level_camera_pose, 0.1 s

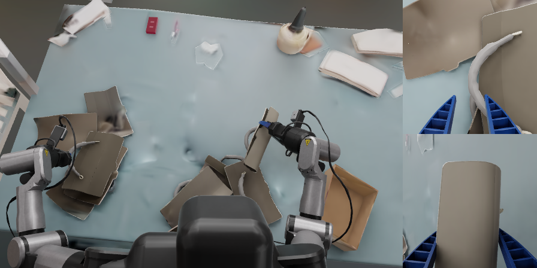R 276 1097 525, -38 69 62, 72 64 -27, 67. L -520 1113 416, -4 91 42, 96 15 -23, 36. Camera 1252, 1 91 41, 100 -1 0
R569774381462569562572564473067 L370778354496591542596515477036

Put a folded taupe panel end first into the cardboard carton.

R596771368474565572576560473027 L370778354496590542596515477036
